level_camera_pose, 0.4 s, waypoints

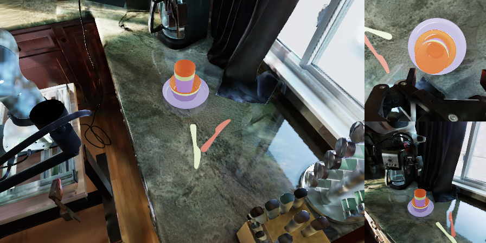R -19 412 677, 3 99 -15, -31 15 94, 88. Camera 670, 0 79 61, 100 0 0
R495603419503599485469515594088

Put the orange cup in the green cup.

R493603419502599486466514593088
